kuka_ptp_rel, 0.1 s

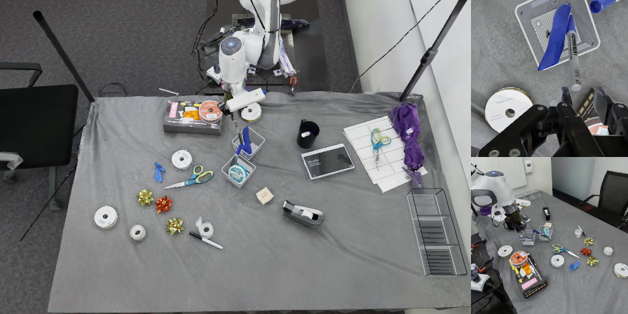R joints 14 -3 -35 -153 6 156 128, 417 -141 173, 12 5 -99, 41 -91 0, 31. Camera 1221 -157 1392, -45 1 -89, 1 100 0

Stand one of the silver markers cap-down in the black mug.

PTP_REL {A1 0.56, A2 1.34, A3 -0.04, A4 0.24, A5 2.29, A6 0.80, A7 -1.47}
GRIP(30.4)
